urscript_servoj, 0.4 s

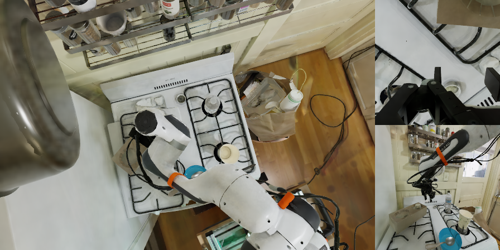R joints 10 24 12 -100 -16 126 88, 641 205 171, 10 -11 -99, 86 52 3, 54. Camera 474 177 1232, 10 -5 -99, -42 -91 0
servoj([0.1760, 0.4251, 0.2021, -1.7424, -0.2848, 2.1929, 1.5380])
rq_move(96)

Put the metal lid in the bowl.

servoj([0.0941, 0.5262, 0.1794, -1.6257, -0.1671, 2.1543, 1.5005])
rq_move(98)
